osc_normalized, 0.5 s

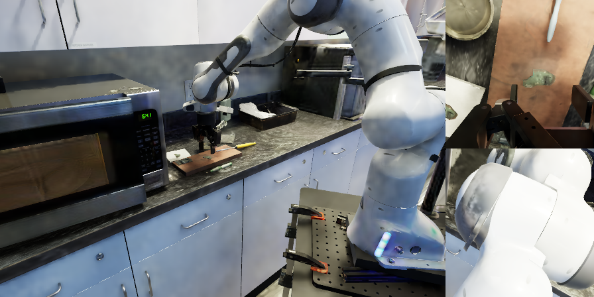R 573 -297 55, -1 5 -100, -92 40 3, 62. Camera 232 610 496, 26 -87 -41, -96 -28 -1

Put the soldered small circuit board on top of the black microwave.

[-0.005, -0.003, -0.078, -0.003, -0.002, 0.003, -0.41]
